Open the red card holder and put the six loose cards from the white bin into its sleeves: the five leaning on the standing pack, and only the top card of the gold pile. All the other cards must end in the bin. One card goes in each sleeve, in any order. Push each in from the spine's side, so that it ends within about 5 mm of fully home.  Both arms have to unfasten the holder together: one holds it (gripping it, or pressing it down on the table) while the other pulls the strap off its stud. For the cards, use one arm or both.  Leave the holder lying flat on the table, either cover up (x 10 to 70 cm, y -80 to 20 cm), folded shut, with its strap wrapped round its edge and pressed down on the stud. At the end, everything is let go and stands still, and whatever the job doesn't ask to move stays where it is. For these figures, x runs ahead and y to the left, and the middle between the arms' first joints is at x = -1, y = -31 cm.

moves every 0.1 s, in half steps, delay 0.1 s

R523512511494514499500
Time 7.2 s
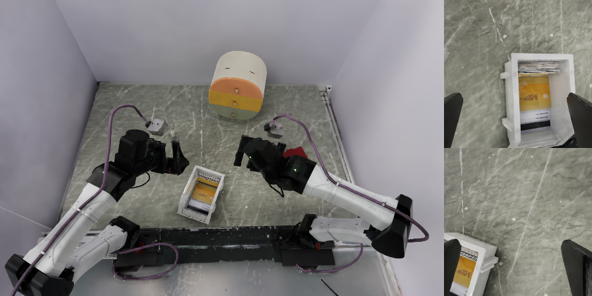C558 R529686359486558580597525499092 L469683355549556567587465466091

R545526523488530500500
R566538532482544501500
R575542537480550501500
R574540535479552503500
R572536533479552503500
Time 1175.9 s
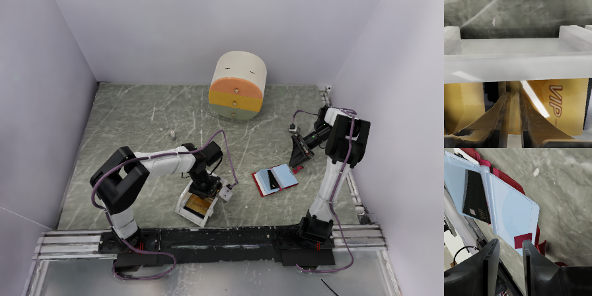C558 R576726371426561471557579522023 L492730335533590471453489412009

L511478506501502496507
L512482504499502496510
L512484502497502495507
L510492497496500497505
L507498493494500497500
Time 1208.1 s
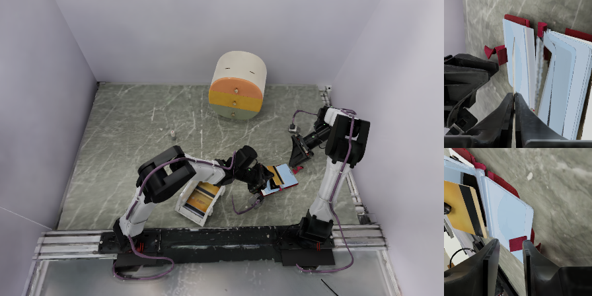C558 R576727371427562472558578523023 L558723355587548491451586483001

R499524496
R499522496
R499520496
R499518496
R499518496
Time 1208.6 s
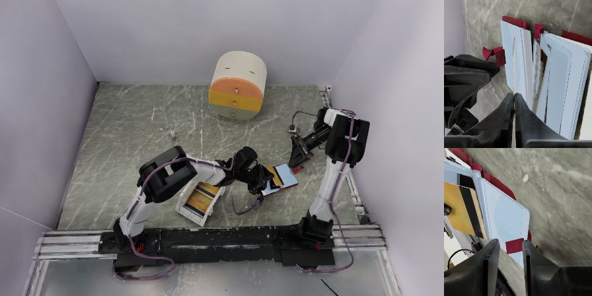C558 R576728371427562472558578523023 L559724355587548491451586483001

R499516496 L499502504
R498514498 L499502504
R500510498
hold
hold
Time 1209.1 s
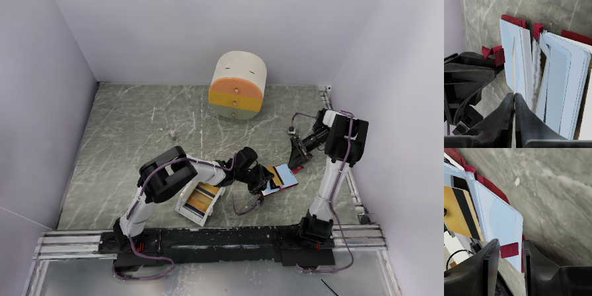C558 R576730371426561471557579522023 L558724355587548492451586483001

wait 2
L498504500498500502500
L494508497495500503500
L495512495
L495518495
L495522495498500500500
L495524495
L497520495501502496500
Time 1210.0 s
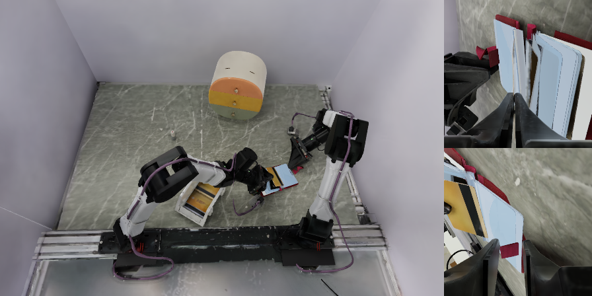C558 R576730371426561471557579521023 L558727355587549492451585482001

L498514498
L497514495
L496514497
L497514495
L495514495
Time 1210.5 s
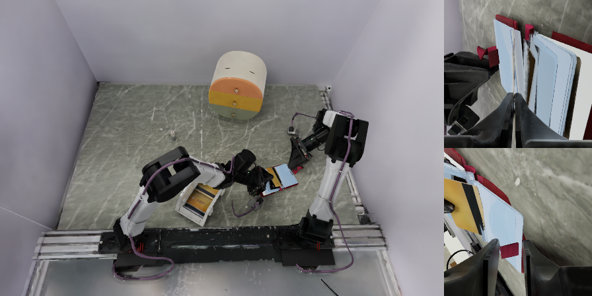C558 R576730371426561471557579521023 L559727355588546493453587483001

L495514493
L493514493
L495514491
L495514491
L495514491
L495514493
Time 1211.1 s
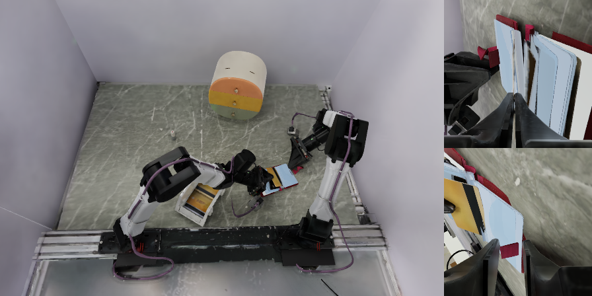C558 R576730371426561471557579521023 L559727355589546493454587483000

L495512493
L495512493
L495512495
L495512495
L494512497
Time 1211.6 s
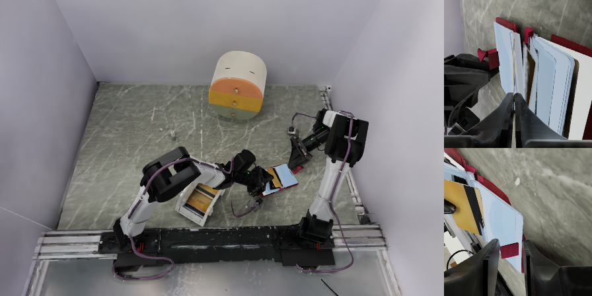C558 R576730371426561471557579521023 L559727355589546492454587484000

L494510497
L494510497
L494510497
L497510495
L494510497
L496510497
L494510497
L496510497
L496508497
L496506499
L496506499
L496506499
L498506498
L498506498
L498506498
L498506500
L498506500
L498506500
L498506500
L496506497
L492506497
L490506497
L488506496
L490506497
L491506495
L492504497
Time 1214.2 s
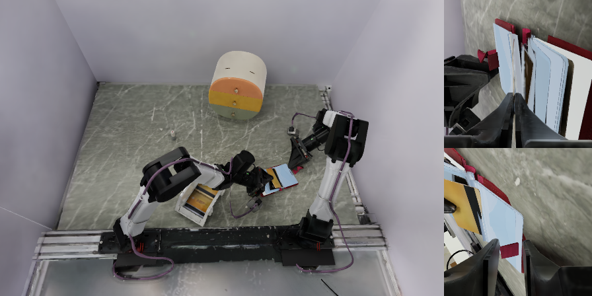C558 R576730371426561471557579521023 L558727354589545492454588485000

L492504497
L492504497
L492504497
L492504497
L492502497
L492504497
L492504497
L492502497
L492502497
L494502497
L494502497
L490502497496496501500
L488502496
L488502496
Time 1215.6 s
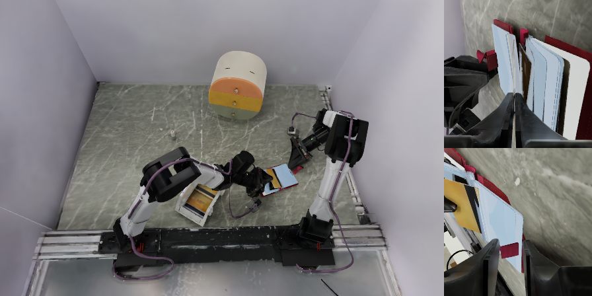C558 R576730371426561471557579521023 L558727354589545492455588486000

L490502499493496503500
L490502499493496503500
L492502499493498505500
L492502497493498505500
L492502497493498505500
L492502497493496505500
L492502497493496505500
L492502497493498505500
L492502499493496505500
L492500499493496503500
L492502499493498503500
L492502499493496505500
L496502499493496503500
L500502502493498503500
L504502503496498501500
L507502505
L511502506
L515502508496496499500
L519502511
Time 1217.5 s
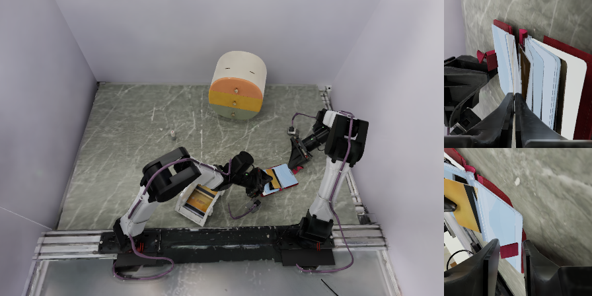C558 R576730371426561471557579521023 L558727354589544492455588486001

L520502513
L522502517498496498500
L526502518499496496500
L525502520499494496500
L523502520501494496500
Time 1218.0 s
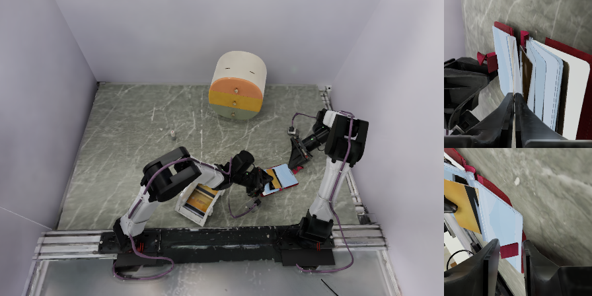C558 R576730371426561471557579521023 L558727354589544490455588485000

L523502520501492496500
L523502520502492498500
L523502520502492498500
L523502520502492498500
L521502519502490498500
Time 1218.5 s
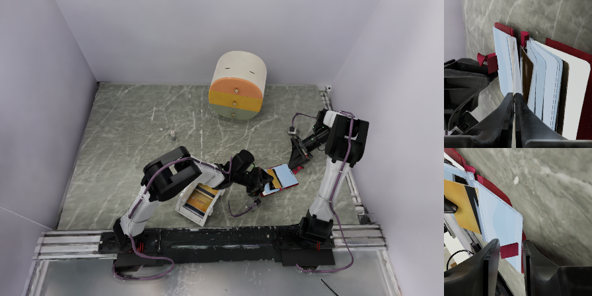C558 R576730371426561472557579521023 L558727354589544489455588485001

L521502519503490496500
L521502519503490496500
L521502519503490496500
L521502519502490498500
L521504519502490498500
L521502519503490496500
L516502518502490498500
L510500518502492498500
L506498517502490498500
L500498516502490500500
L494498515502490500500
L490496515502492500500
L488500512502492502500
L486502510502492502500
L489502508500492502500
L489500508500492502500
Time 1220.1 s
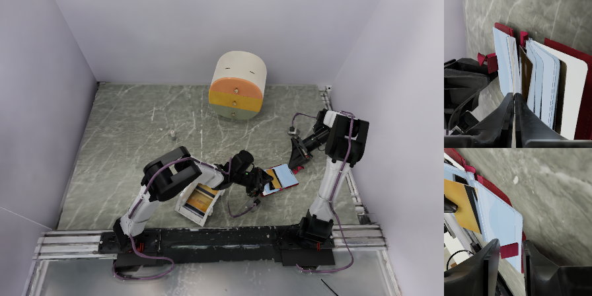C558 R576730371426561472557579521023 L558727354590543489456589486001

L491502509499492504500
L491502509499492504500
L491502509499492504500
L491500509499492504500
L491500509499492504500
L491500509499492504500
L491500509499492504500
L491502509499492504500
L493500509499492504500
L493500509497492504500
L493500509497492506500
L493490509497490506500
L493478509497486508500
L495482509497488508500
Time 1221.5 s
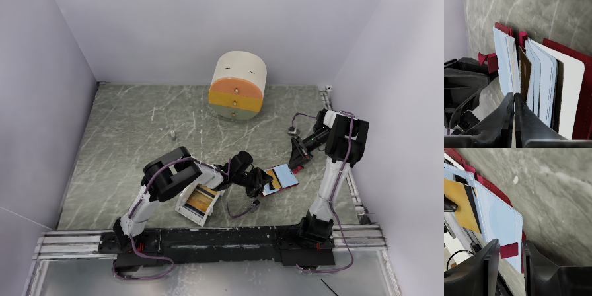C558 R576730371426561472557579521023 L558728353590543489456589486000

L494488513497488508500
L498488516499488504500
L498486516499488504500
L498486516499488504500
L498486516499488504500
L498488516499488504500
L498486516499488504500
L498486516499488504500
L498486516499488504500
L498486516499488504500
L498486516499488504500
L498486516499488504500
L498486516499488504500
L498486516499488504500
L497470518499488506500
L495452518499486508500
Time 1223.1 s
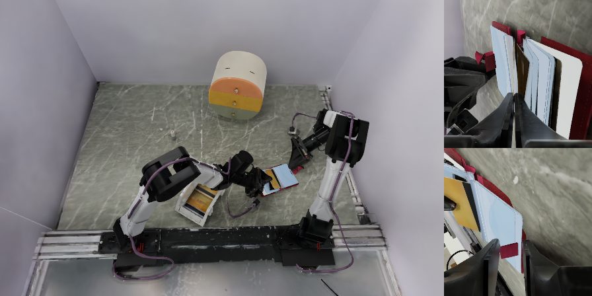C558 R576730371426561472557579521023 L557727353589545490454588484000

L497460518499488506500
L499468518499490504500
L505470521504492499500
L507476519504492499500
L508482517504492499500
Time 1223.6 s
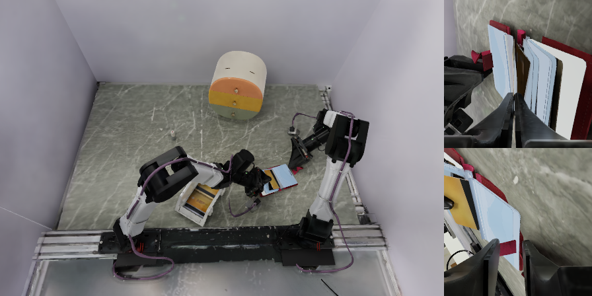C558 R576730371426561472557579521023 L556727353587548489451585482000

L508484517504494499500
L507484519505492497500
L507484519505492497500
L508484517504494499500
L507484519504492499500
L507484519504492499500
L508484517505494497500
L508484517505494497500
L508484515505494497500
L508484511505496497500
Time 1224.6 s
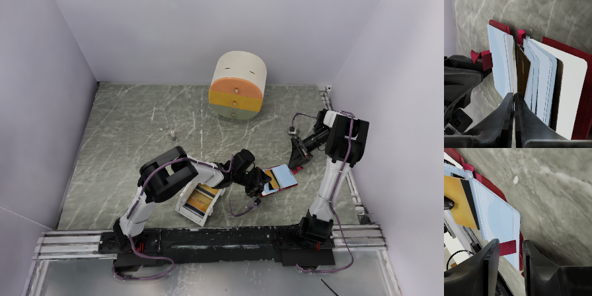C558 R576730371426561472557579521023 L556727353587549490450585481000

L506486511505496497500
L504488513505496497500
L505488511505496497500
L505488509505498497500
L505488509505498497500
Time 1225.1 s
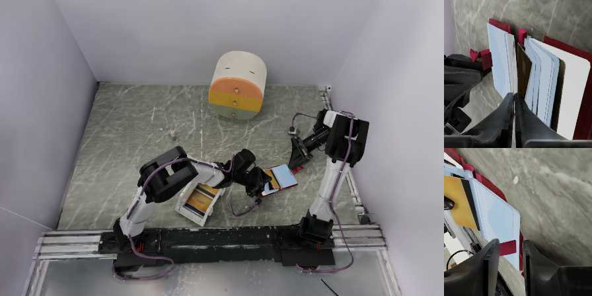C558 R576730371426561472557579521023 L557727353587549490450584480000

L505488507505498497500
L505488507505500497500
L505488507505500497500
L503488507
L503490505
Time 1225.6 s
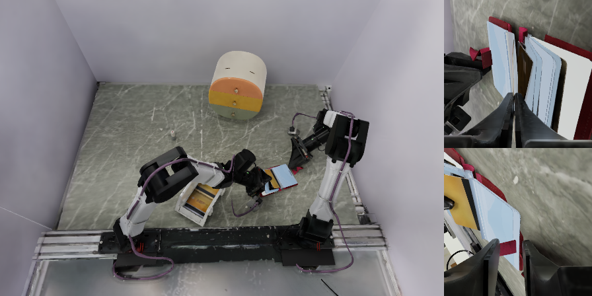C558 R576730371426561472557579521023 L557727354586550492450584480000

L504490503
L504490503
L504490503
L504490503
L504490503
L504490503
L504490503
L504490503
L504492501
L504492501
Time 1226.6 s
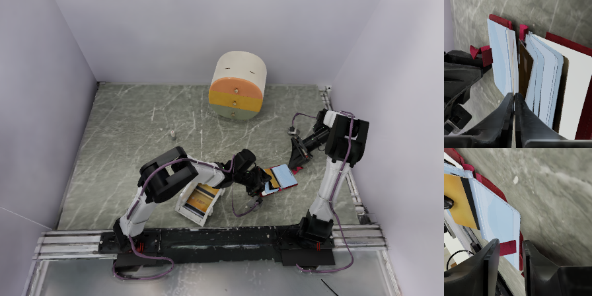C558 R576730371426561472557579521023 L557727354586550492450584481001

L504492501
L504492501
L504492501
L504492499
L503494496
L505494493
L505494493
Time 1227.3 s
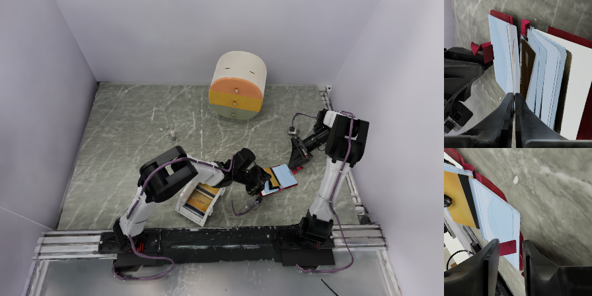C558 R576730371426561472557579521023 L556727355587549493450585481001

L505494493
L503496490
L504498488501504494500
L502500486501504494500
L500504484501504494500
L497512481
L493518481
L491522480495504503500
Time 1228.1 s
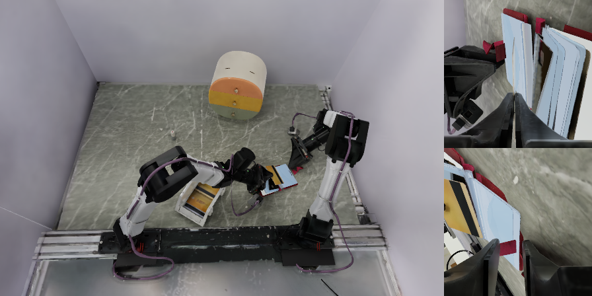C558 R576730371426561472557579521023 L558724356589546495454587483001

L491522480495504503500
L492518483495504503500
L496512487
L501504492
L501500494
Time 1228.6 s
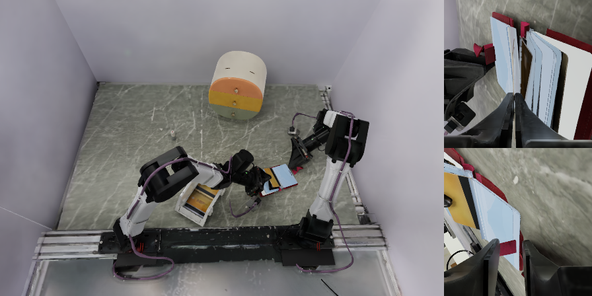C558 R576730371426561472557579521023 L556727355588547493453586482001

hold
hold
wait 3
L500504500
L500508502500500498500
L502510502
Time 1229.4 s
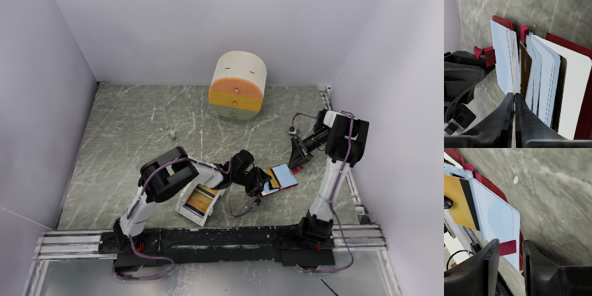C558 R576730371426561472557579521023 L557727354588547492453586482001

L504512503
L505510505500500498500
L507510505
L507510507
L509510507500498500500
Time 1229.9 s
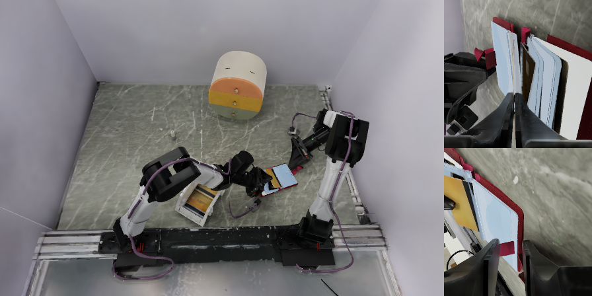C558 R576730371426561472557579521023 L558727354589544492455588484001

L511510510
L513510510
L511508510
L509510509
L505508507
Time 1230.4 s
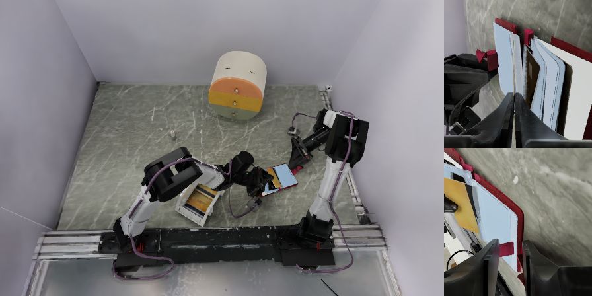C558 R576730371426561472557579521023 L559727355590543492456589485001

L505508509
L505508507
L505508507
L503508507
L499508506
L495508503
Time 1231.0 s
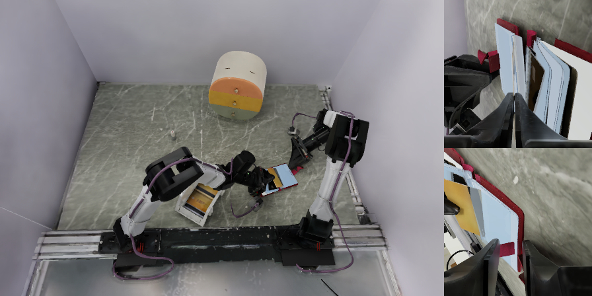C558 R576730371426561472557579521023 L560728355590543492456589485000

L495508503
L495508503
L495508503
L495508503
L495508503
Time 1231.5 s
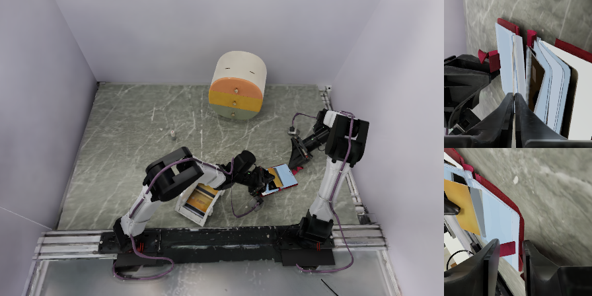C558 R576730371426561472557579521023 L560728355590543492456588484001

L495508503
L496508501
L496506501
L496506499
L496506499
L496506497
L496506497
L496506497
L496506497
L496506497
L498506498
L498506498
L502506500500500498500
L508506503
L513508506501500496500
L517508507501500494500
L521508509503500492500
L521508509503500492500
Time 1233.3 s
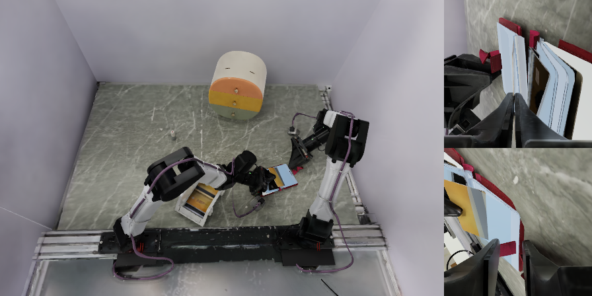C558 R576730371426561472557579521023 L562728356591542493457589484000

L519508509503500494500
L519508509503500494500
L517510509501500494500
L517510507501500494500
L517510507503500494500
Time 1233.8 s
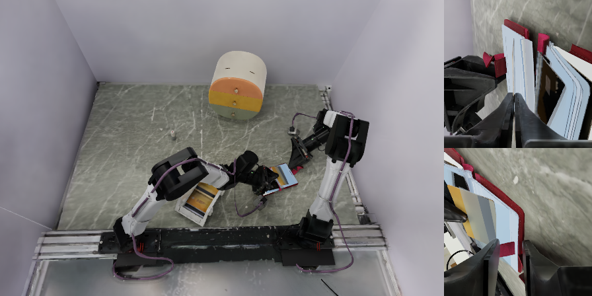C558 R576730371426561472557579521023 L565728358592539494461591486000

L517510507503500494500
L511510506
L508510503
L504508501
L504508501
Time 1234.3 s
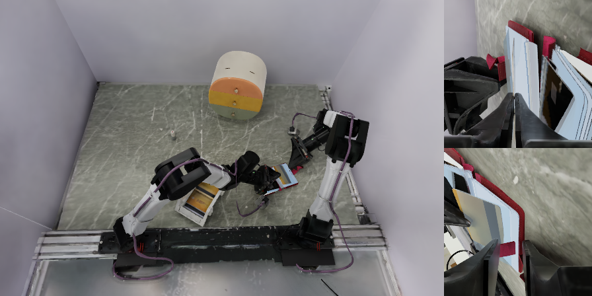C558 R576730371426561472557579521023 L567728358593537494462592486000

L504508501
L504508501
L504508501
L504508501
L504508501
L504508501
L504508501
L504508501
L504508501
L506508501
L508508499
L510508497
L511508495
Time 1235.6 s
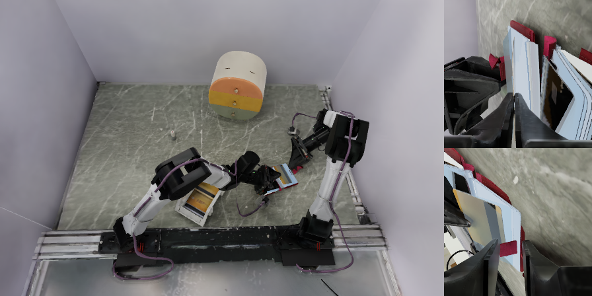C558 R576730371426561472557579521023 L567728359593537494463592487000

L511508495
L509508495
L509508495
L509510495
L509508495
L509510495
L507510495
L507510495
L507508495
L507510493
L507510495
L507510495
L507508495
L507504495498502500514
L507500497498502502509
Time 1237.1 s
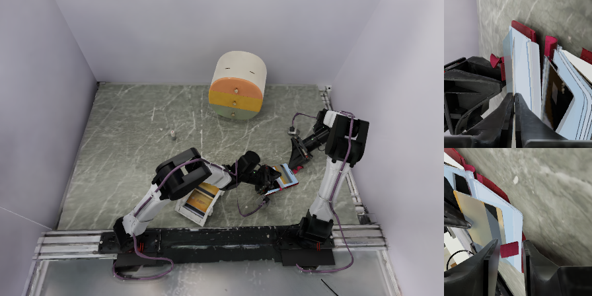C558 R576730371426561472557579521023 L567728359593536495463592487001

L506494501498502502514
L502500500495502505507
L500494500497502504514
L498492498497504506510
L497496495494500511507
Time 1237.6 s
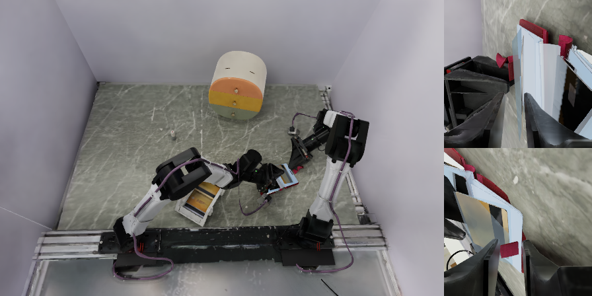C558 R576730371426561472557579521023 L569726360593536495464592487021

L497502493493498519500
L497502493493496523500
L494500497494494527500
L491500495494492527500
L491498493494492529500
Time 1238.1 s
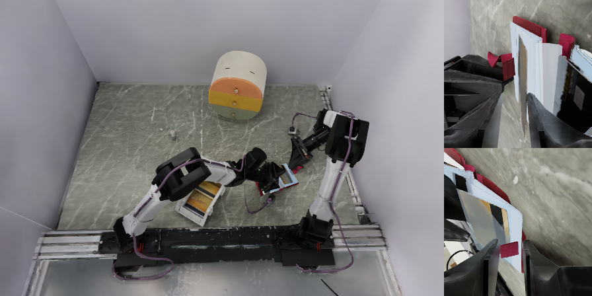C558 R576730371426561472557579521023 L569728361589546498454587482021

L491496493494494527500
L491494491494494527500
L491492491494494527500
L493488491496494528500
L495488491496496528500
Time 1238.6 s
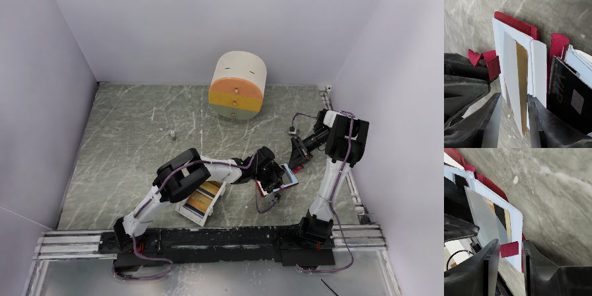C558 R576730371426561472557579521023 L569730361580560501441578477022

L495490491496496526500
L499492494497496524500
L503492496499496522500
L505492497499496522500
L505494497499496522500
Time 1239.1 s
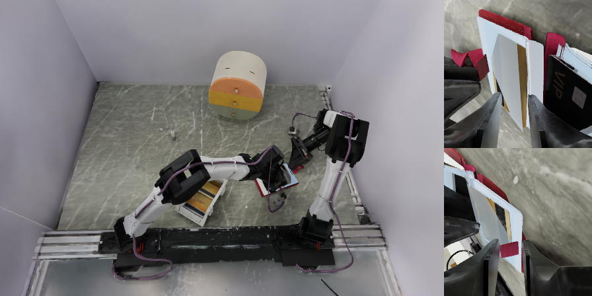C558 R576730371426561472557579521023 L568731361569572503431567473022

L505492497498498514500
L503492496499500508500
L503490496
L505490497
L507490497
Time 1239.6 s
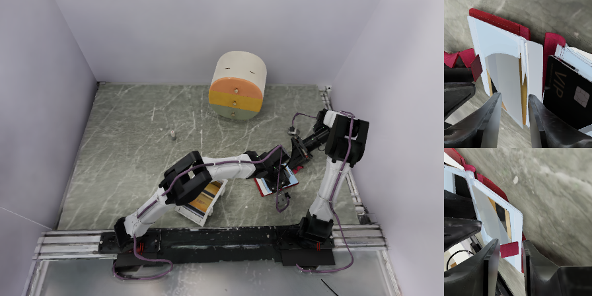C558 R576730371426561472557579521023 L567731361561579504425559470022

L511488495501504496500
L512486498501504494500
L512486498501504494500
L512486498501504494500
L512486498501504494500
L512486498501504494500
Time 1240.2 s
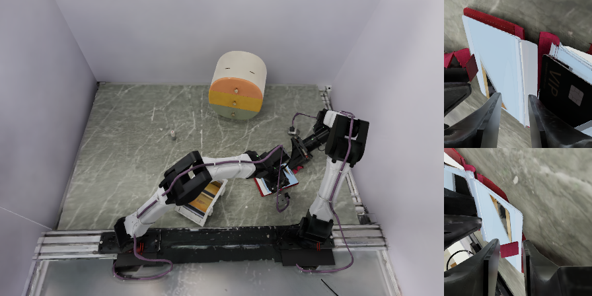C558 R576730371426561472557579521023 L567732361560580504425559470022

L512486498501504494500
L512486498503504494500
L512488500
L514490500500504498500
L514492502
L514494502498502500500
L514494504500502500500
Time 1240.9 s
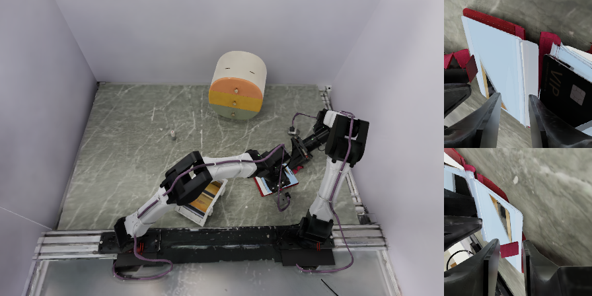C558 R576730371426561472557579521023 L567732361559581503424557469023

L516496504500502500500
L516496504
L514496504
L514496504503502494500
L514496504503502494500
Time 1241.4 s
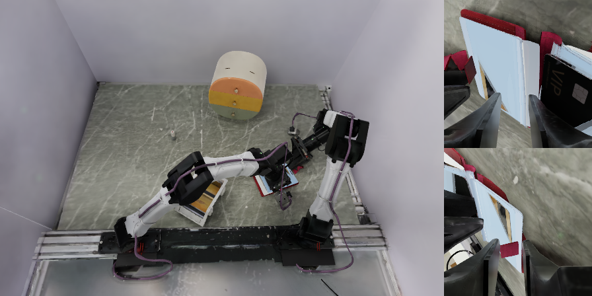C558 R576730371426561472557579521023 L567732361556583502422554468023

L514496504503502494500
L514496504503502494500
L514496504503502494500
L514496504503502494500
L514496504503502494500
L514496504503502494500
L514496504503502492500
L514496504503502492500
L514494504503502492500
L516496504503502492500
L517494507503502492500
L519494507503502492500
L521494509503502492500
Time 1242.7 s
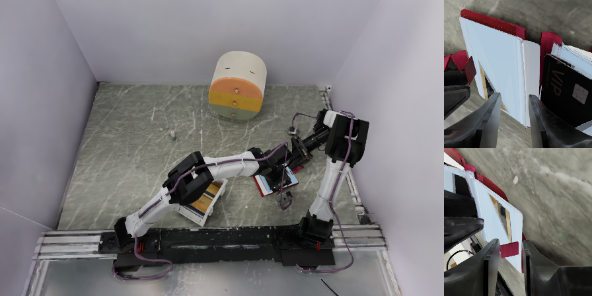C558 R576730371426561472557579521023 L567732361556583501422554468023

L519494509503502492500
L519494509503502492500
L519494509503502492500
L519494509503502490500
L519494509505502491500
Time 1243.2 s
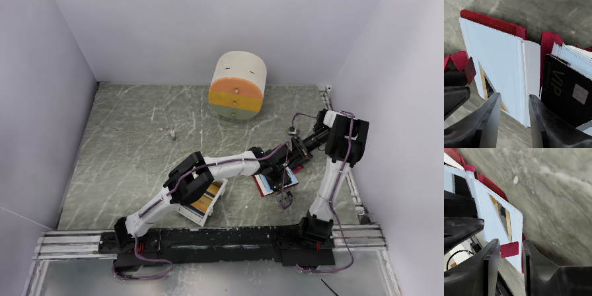C558 R576730371426561472557579521023 L567732361555583501421552468023

L519494509505502491500
L519494509505502491500
L519494509505502491500
L519494509505502491500
L519494509505502491500
L519494509505502491500
L519494509505502491500
L519494509505502491500
L511494508503502492500
L505494507503502494500
L499494504503502496500
L492494503500502500500
L490484503499502504500
L488476502497502508500
L484462500499502506500
L480452499500500502500
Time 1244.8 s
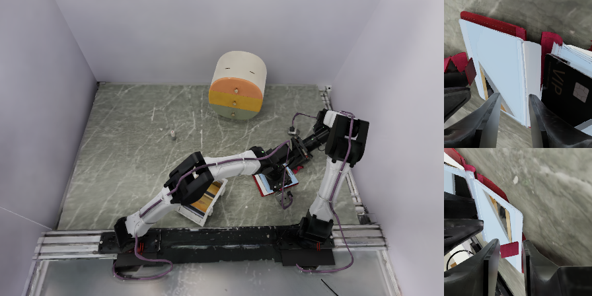C558 R576730371426561472557579521023 L567731360554584499420551469023

L471436494503500494500
L461418488505498493500
L452394485508498487500
L450374485509496483500
L463392493508496485500
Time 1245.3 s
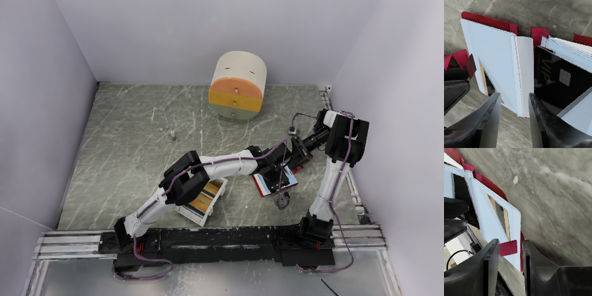C558 R576730371426561472557579521023 L562725357556583498421553470023

L478418501508496489500
L485448506505494495500
L479472505502494500500
L479474505502494500500
L479474505502494500500
